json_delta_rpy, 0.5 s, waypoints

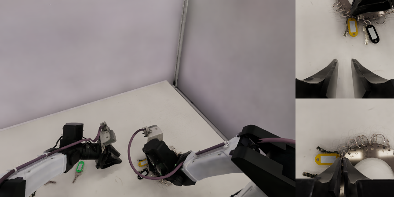R 331 -194 35, 82 -5 -57, -6 -100 0, 6. L 373 -75 62, -15 -91 -40, -99 16 2, 21. Camera -33 0 714, 67 -33 -66, -44 -90 0

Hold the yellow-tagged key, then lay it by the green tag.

{"right": {"position": {"x": -0.3, "y": 0.3, "z": -0.3}, "rotation": {"roll": 0.0, "pitch": 0.1, "yaw": 0.1}, "grip": 0.00}, "left": {"position": {"x": 2.4, "y": -55.4, "z": -37.6}, "rotation": {"roll": -4.7, "pitch": 1.2, "yaw": -11.9}, "grip": 0.23}}
